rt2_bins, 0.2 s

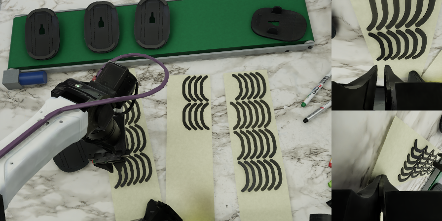R 128 115 14, 35 60 -72, 49 54 69, 0. L 211 190 55, 1 2 -100, 13 -99 -1, 12. Camera 4 0 852, 38 10 -92, 4 -99 -9

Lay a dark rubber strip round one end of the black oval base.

0 128 128 128 128 128 128 255 128 128 123 129 128 128 219
